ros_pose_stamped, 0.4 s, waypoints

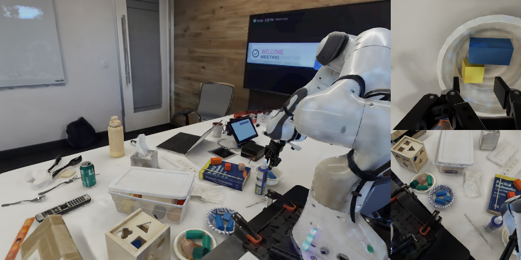R 405 -447 87, 20 2 -98, -82 56 -16, 46. Camera -93 563 667, 69 -64 -35, -67 -74 4
pose: {position: {x: 0.4052, y: -0.4468, z: 0.0870}, orientation: {x: -0.470, y: 0.877, z: -0.039, w: 0.094}}
gripper: {position: 0.0463}

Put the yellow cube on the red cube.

pose: {position: {x: 0.4143, y: -0.4413, z: 0.0362}, orientation: {x: -0.446, y: 0.889, z: -0.094, w: 0.053}}
